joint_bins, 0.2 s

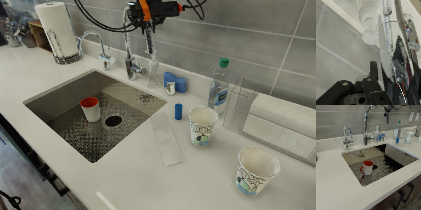R joints -9 19 7 -94 30 130 -70, 738 39 290, 34 39 -85, -77 64 -1, 37. Camera 219 -460 498, 58 53 -62, 64 -76 -5

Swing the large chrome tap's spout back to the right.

128 128 128 128 128 129 129 107
